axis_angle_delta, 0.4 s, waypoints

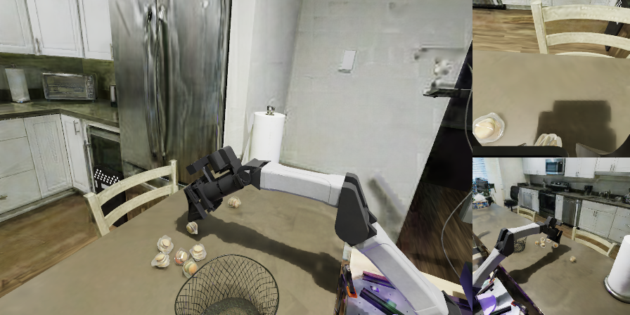R 644 9 63, 79 8 -61, 10 -99 0, 60. Camera 254 533 499, 43 -83 -35, -88 -48 7

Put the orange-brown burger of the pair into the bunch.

position: 0.7 0.4 -3.7; rotation: -0.06 1.00 -0.01 1.7; gripper: 6.1
